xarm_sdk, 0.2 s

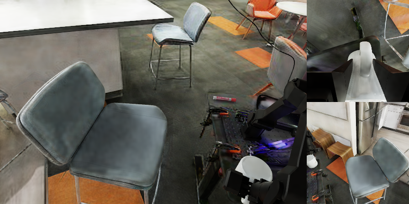R 88 271 201, -12 -40 -91, 95 -30 1, 40. Camera 388 533 762, 7 -74 -67, -99 -14 5
arm.set_servo_cartesian([87.5, 270.7, 200.8, 179.5, 24.9, 72.3])
arm.set_gripper_position(397)

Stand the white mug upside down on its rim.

arm.set_servo_cartesian([87.9, 272.6, 203.8, 179.6, 25.1, 72.2])
arm.set_gripper_position(393)
